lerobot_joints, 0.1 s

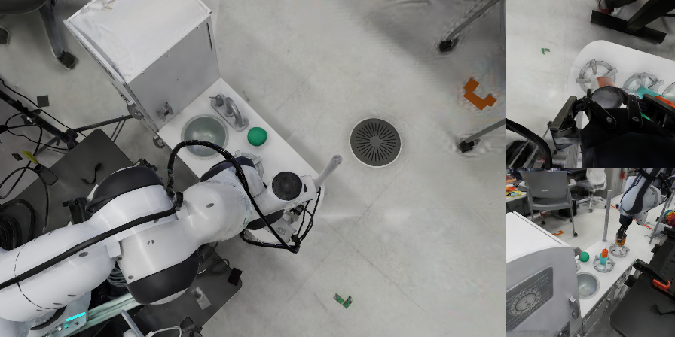R joints -20 61 3 -101 -5 164 -32, 579 -167 108, 3 2 -100, -30 95 1, 65. Camera 391 -257 1376, 15 17 -97, 75 -66 0
{"j1.pos": -20.4, "j2.pos": 61.4, "j3.pos": 2.9, "j4.pos": -101.1, "j5.pos": -5.1, "j6.pos": 164.5, "j7.pos": -32.1, "grip.pos": 74}

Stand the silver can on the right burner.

{"j1.pos": -22.7, "j2.pos": 67.2, "j3.pos": 4.5, "j4.pos": -95.3, "j5.pos": -5.1, "j6.pos": 165.9, "j7.pos": -34.7, "grip.pos": 28}
